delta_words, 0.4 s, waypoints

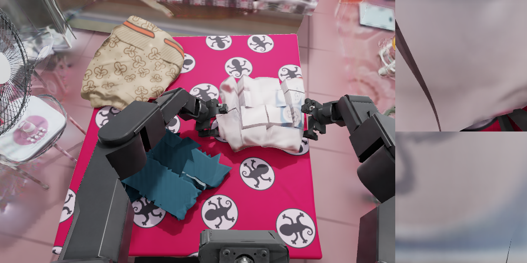R 359 829 464, -63 75 20, 13 -16 98, 94. L 74 829 459, 69 72 1, -10 11 -99, 87. Camera 849, -1 89 46, 100 1 0

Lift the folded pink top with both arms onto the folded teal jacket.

R left 20 up 8 away 5 tipaway 1 ccw 2 tipleft 2 open 1 L right 13 up 8 near 2 cw 1 tipright 1 open 1
